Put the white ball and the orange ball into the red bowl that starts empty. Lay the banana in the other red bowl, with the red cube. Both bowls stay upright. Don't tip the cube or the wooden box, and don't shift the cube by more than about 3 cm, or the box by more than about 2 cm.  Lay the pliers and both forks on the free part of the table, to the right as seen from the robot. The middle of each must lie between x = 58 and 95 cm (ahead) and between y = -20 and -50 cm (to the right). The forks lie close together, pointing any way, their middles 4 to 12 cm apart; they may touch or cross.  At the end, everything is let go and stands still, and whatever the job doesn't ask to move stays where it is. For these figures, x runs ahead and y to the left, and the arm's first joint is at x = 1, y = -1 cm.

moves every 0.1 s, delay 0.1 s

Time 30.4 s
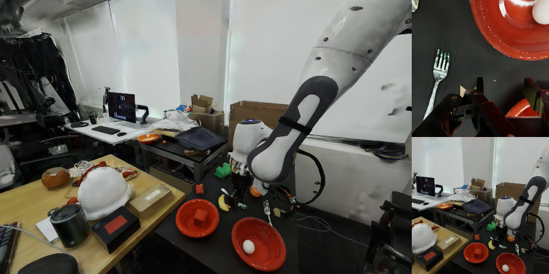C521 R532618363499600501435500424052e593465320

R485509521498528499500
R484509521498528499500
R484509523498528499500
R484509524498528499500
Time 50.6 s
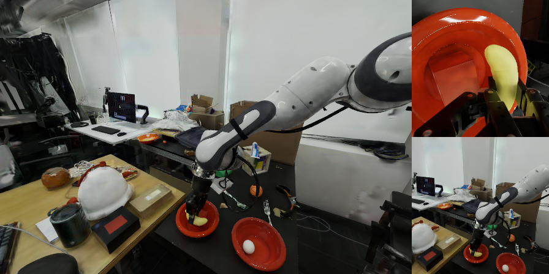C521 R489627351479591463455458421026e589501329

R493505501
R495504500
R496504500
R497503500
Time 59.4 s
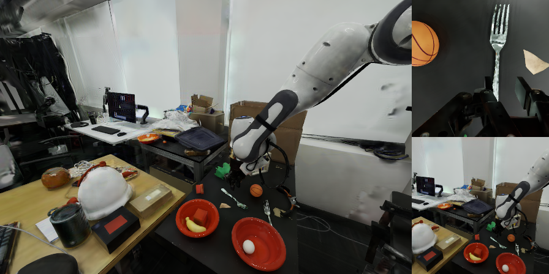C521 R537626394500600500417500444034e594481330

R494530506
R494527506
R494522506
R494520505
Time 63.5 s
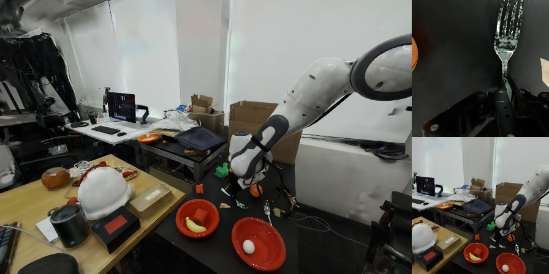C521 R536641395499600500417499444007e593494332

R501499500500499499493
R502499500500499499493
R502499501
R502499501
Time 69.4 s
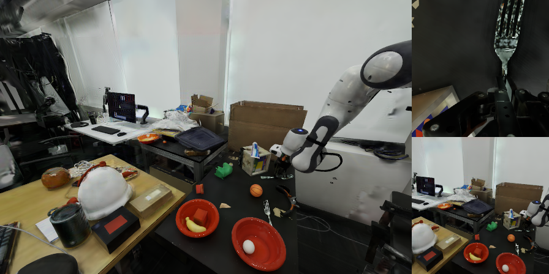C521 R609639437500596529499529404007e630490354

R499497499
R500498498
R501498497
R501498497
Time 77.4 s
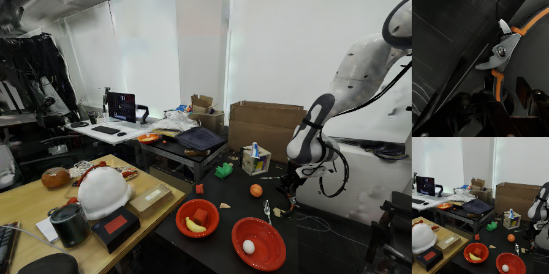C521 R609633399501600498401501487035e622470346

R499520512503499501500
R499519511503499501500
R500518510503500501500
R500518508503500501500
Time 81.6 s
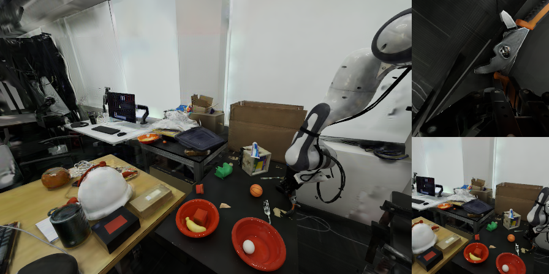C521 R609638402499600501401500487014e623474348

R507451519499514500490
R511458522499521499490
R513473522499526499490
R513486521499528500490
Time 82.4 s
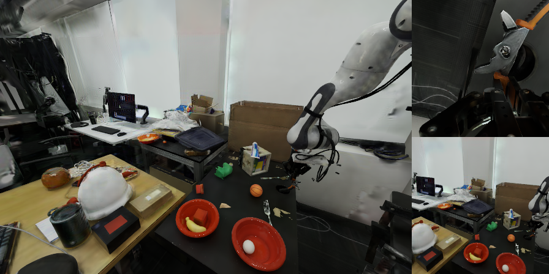C521 R618622413500600501404500528014e625466345

R512506529500529500490
R514507529500529500490
R515508528500529500490
R515508527500529500490
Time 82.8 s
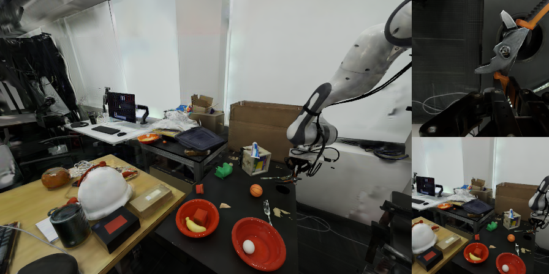C521 R625622419500600500415500553014e625468346

R514507526500529500490
R514507525500529500490
R514507525500529500490
R515507524500529500490
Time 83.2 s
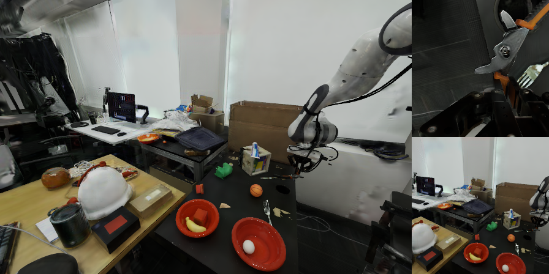C521 R632622424501600500433501574014e626471347

R516506525500529500490
R516506526501529500490
R517506532501528501490
R517507537501527501490
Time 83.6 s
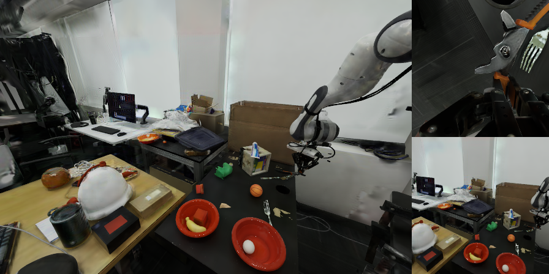C521 R640622429501600500456501590014e626474349

R509507545500526501490
R502508552500524501490
R487509556501522501490
R474511557501520501490
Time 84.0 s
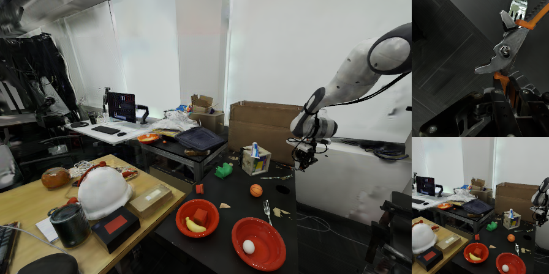C521 R645621439502600499479501598014e627480351

R466520553501517501490
R464526549501514501490
R471526538501510501490
R478532529500506501490
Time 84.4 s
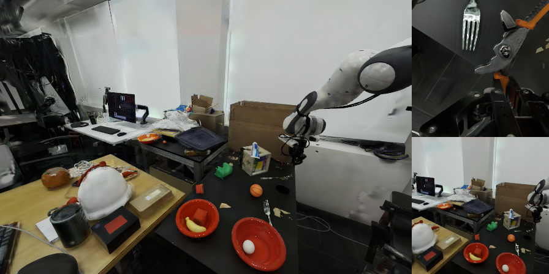C521 R638624451501600500494500600014e627491353

R483534522500504501490
R485533518
R486528516
R486525513
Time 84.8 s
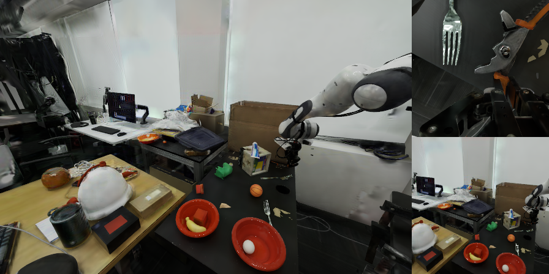C521 R637631455502600500497500600014e628501355

R486522510
R487519508
R487517507
R487515506
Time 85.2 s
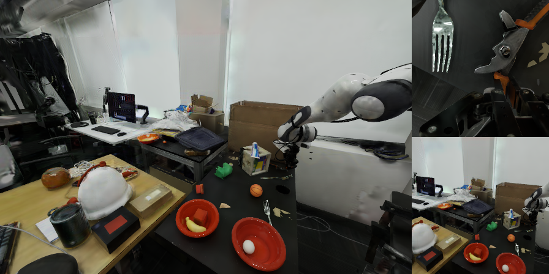C521 R637636456502600500497500600014e630507355

R487514504
R488514501
R488513500
R488511501
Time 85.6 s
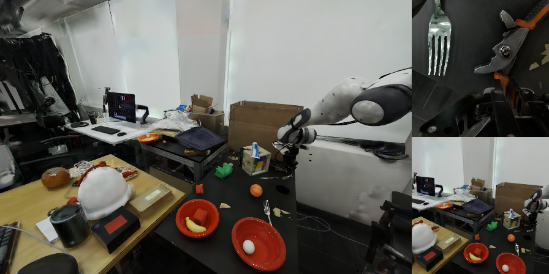C521 R637638456502600500497500600014e630509355

R487509502
R487507504
R486506504
R486506504
R487506504
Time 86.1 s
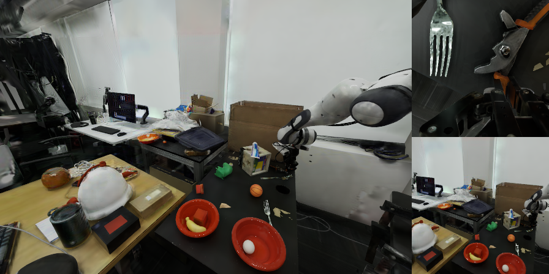C521 R637639455502600500497501600014e630510355

R488506503
R490504502
R493502502
R496500501
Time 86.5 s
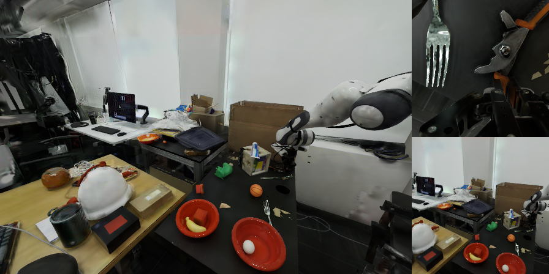C521 R634640456501600500497500600014e630512355

hold
hold
R502499499
R502499499
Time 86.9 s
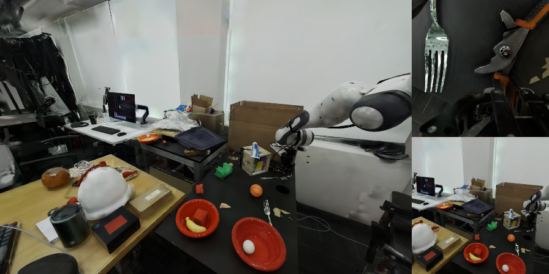C521 R633640456500600500498500600014e631513355

hold
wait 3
R500499499500499500514
R500499499500499500514
R500499499500499500514
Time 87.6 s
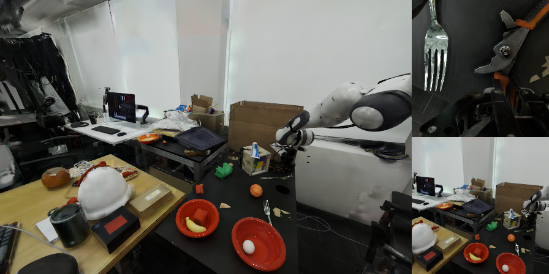C521 R634640456500600500498500600022e631513355

R500499499500499500506
hold
hold
R500489499
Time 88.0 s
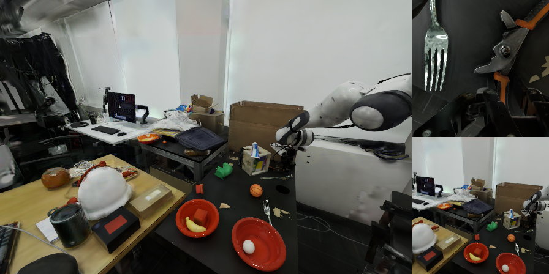C521 R634640456500600500498500600028e631512355

R500479499
R497463492500499500500
R494450485499497499500
R488451472499493499540
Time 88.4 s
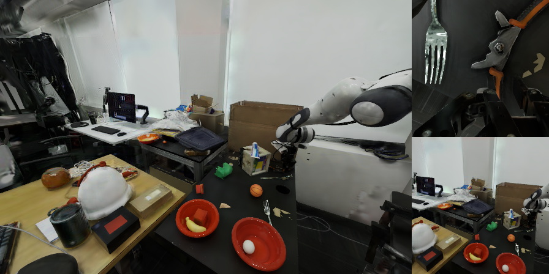C521 R633633457500600500496500600028e629506354

R483457462499490499540
R481469453500487499540
R480479448500485499537
R480487445501483499528
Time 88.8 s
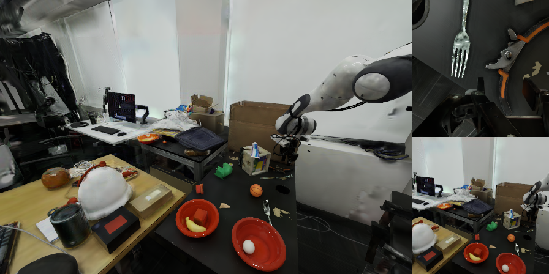C521 R627622449500600499484501599060e623490352

R479490446501482499518
R478490448501481499508
R478489450502480499500
R476489454502479499500
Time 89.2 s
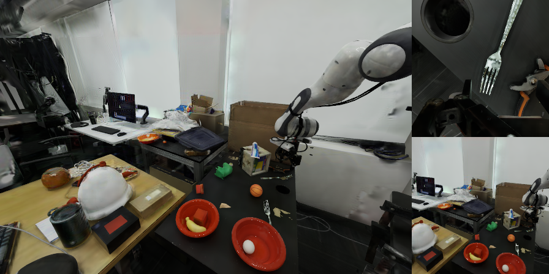C521 R619621435500600498466501594078e617479347

R474489456502478499500
R471489460502477499500
R470489464502477499500
R467490469503476498500
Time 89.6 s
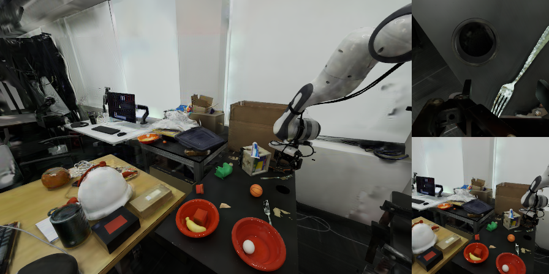C521 R610620423499600498446501584078e613472342

R466491472503476498500
R463493476503477498500
R462494480503477499500
R461495483503477499500
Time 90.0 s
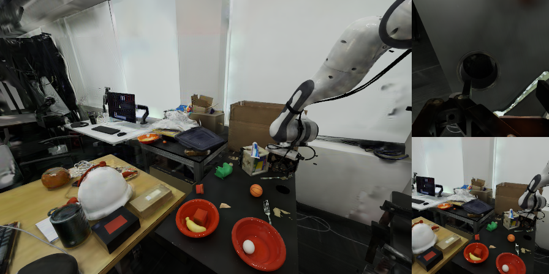C521 R597618414499600498428501569078e610468338

R461496485503478499500
R461496487503479499500
R460497487504480499500
R473497493504485499500
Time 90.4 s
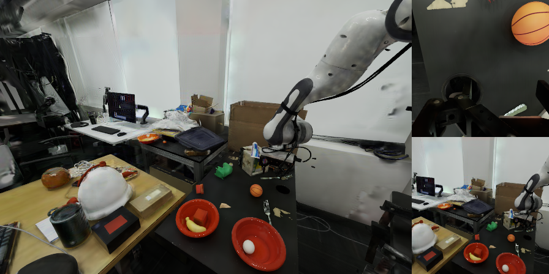C521 R584618408499600497415501553078e607467335

R475498495504487499500
R478498496503489499500
R477498497503489499500
R482498500503492499500
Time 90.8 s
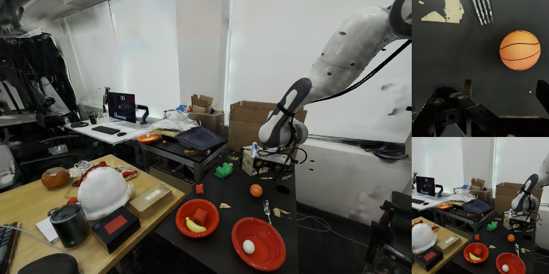C521 R577618404499600497410501543078e604467332

R483498502503493499500
R485498504503494499500
R486498504503495499500
R487499504503495499500
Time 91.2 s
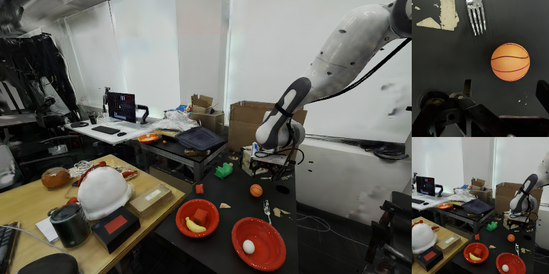C521 R572618402500600498407501538078e603467331

R488499504503496499500
R488500504503496499500
R488500504503496500500
R488500505503496500500
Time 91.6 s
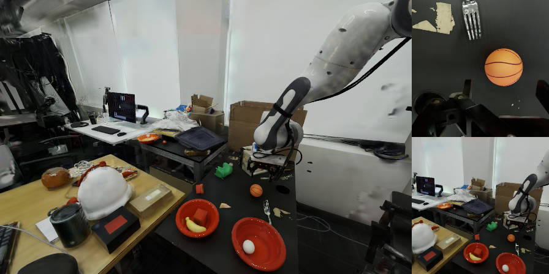C521 R569617401500600498406500535078e602467330

R491500506503497500500
R494500508503498499500
R496500508503498499500
R497500509503499499500
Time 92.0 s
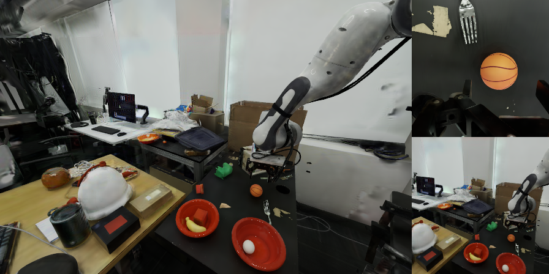C521 R568617400499600498406500533078e601467330

R498501509503499499500
R498501509503499499500
R498501508
R499502507
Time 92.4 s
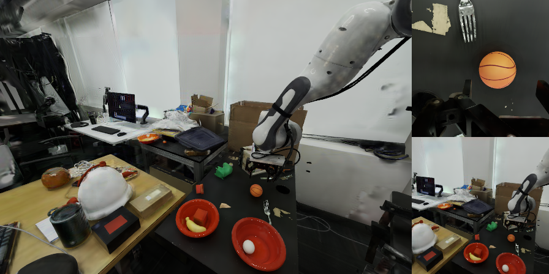C521 R567617401500600499405500531078e601467330

R500503505
R501504503
R501504502
R501503501
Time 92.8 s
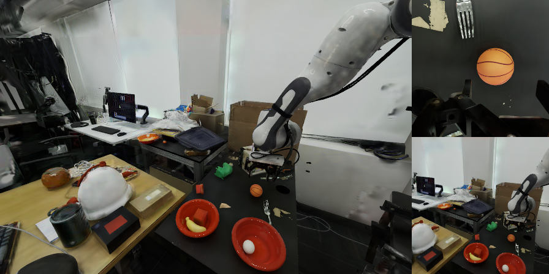C521 R567617402500600501405500532078e601467330

hold
hold
hold
hold
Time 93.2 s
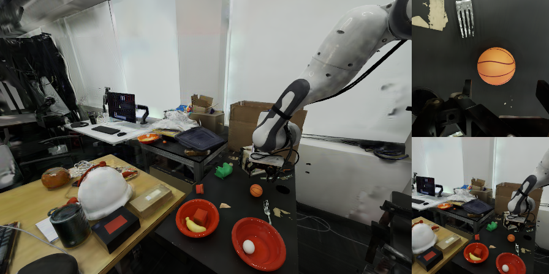C521 R567618402500600501405500532078e600469330

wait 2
R499507501
R498516502
R498529502
R499537502
R498533502
R497531502
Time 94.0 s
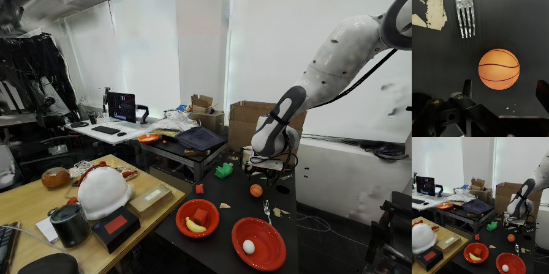C521 R568625402502600501405502532078e599473332

R495527502
R494523502
R495519502499501503500
R495517502499501503500
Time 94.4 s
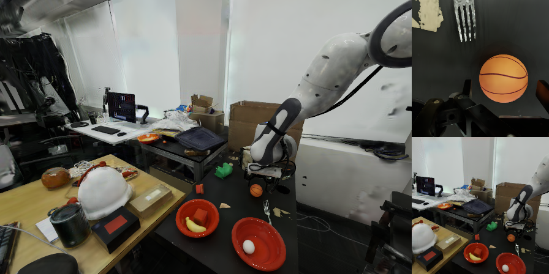C521 R568632402503600502405502531078e598479333

R496514502499501503500
R496513501499501503500
R496511501499501503500
R496511499499501503500
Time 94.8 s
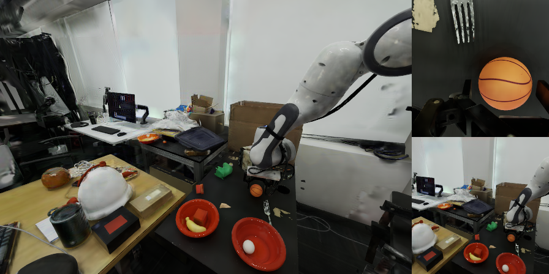C521 R568635403503600502405502531078e598482334

R497510498499501503500
R498509497499501503500
R498506498499501503500
R497504498498501503500
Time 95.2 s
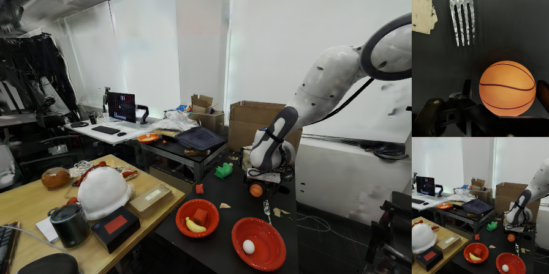C521 R568638402503600502405502531078e597484334

R497502499498501503500
R496501499498501503500
R497502499498501503500
R497502498498501503500
R498502499
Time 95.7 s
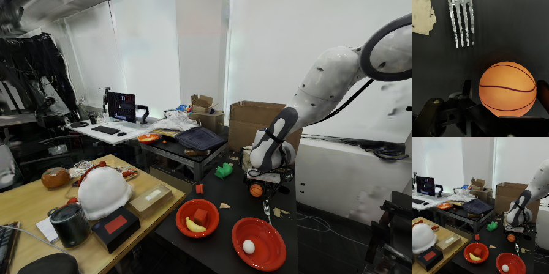C521 R568638402502600501405501532078e598484335

hold
R499500500500500501460
R499500499500499500460
R499500499500499500460
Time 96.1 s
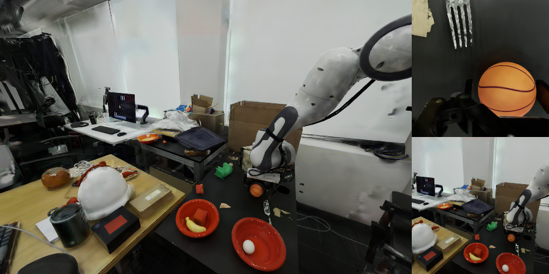C521 R567638402500600500406500533065e599484336

R499500499500499500460
R500500499500500500460
R500500499500500499460
R500500499500500499460
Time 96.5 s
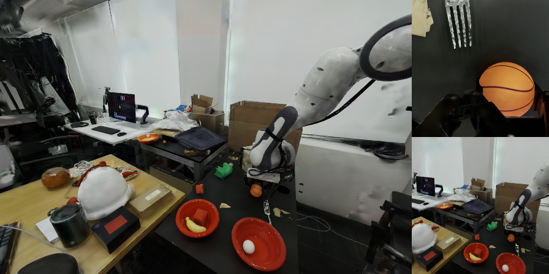C521 R567638402500600500405500532054e599484336

R500490498500500499460
R500481498
R498468489
R498456480
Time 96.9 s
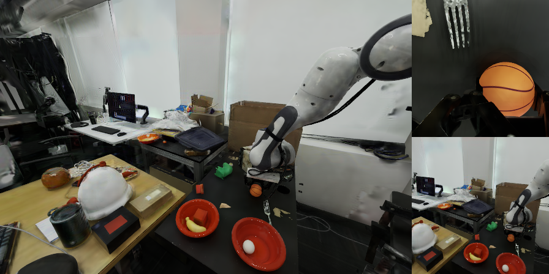C521 R566637403499600501405499532054e599482335

R498455467
R499457457
R500464450
R501470448
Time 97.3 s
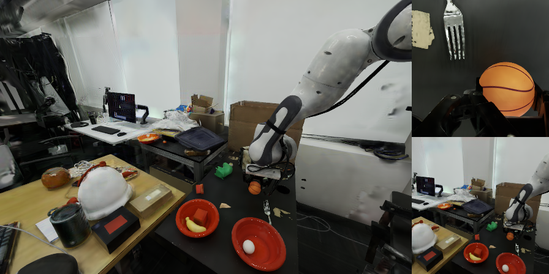C521 R562628394499600500405499530054e597475330

R501475449501503498490
R501477450501503499490
R501478450501503499490
R500478451501503499490
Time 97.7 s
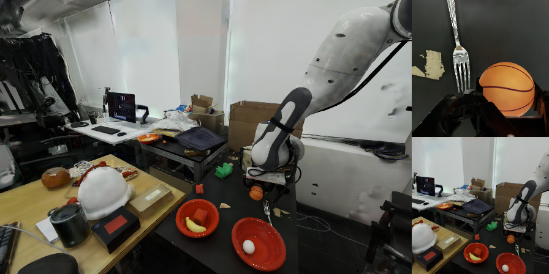C521 R559625380500600499405500530054e595467323

R499478450501503500490
R497477450501503500490
R497478450501503500490
R497478451501503500490
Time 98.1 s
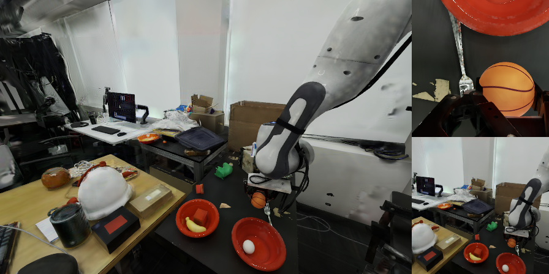C521 R556622367500600499404500530054e593462316

R496478451501503500490
R496478451501503500490
R496482452501503500490
R495485452501503500490
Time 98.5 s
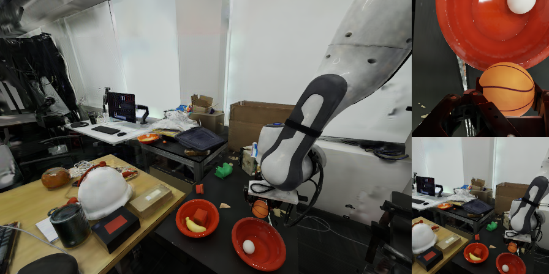C521 R553619353501600499404501529054e591459309

R495495456501503500490
R495504460501503501490
R498504473502503501490
R501511484502503500490
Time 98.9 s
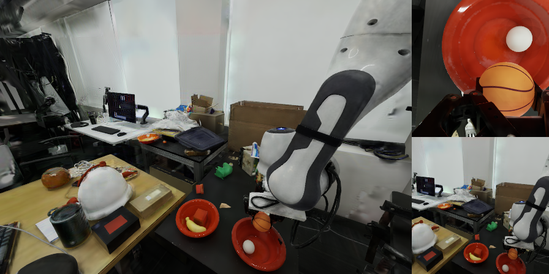C521 R550620340500600499404500529054e589458303

R503517492502503500490
R502520496502503500490
R500518498501503500490
R498517500501503501490
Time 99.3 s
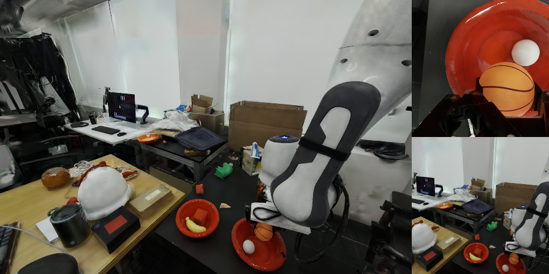C521 R551625337501600500404501529054e587460303

R497514502501503501490
R497512503501503501490
R497511503501503501490
R497508503500503501490
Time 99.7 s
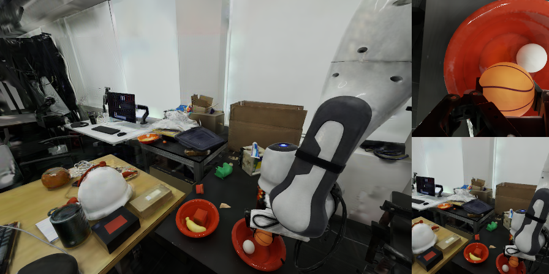C521 R551629337502600500404501529054e585464303

R498507502500504502490
R500507502500504502490
R501506501500503502490
R501504502
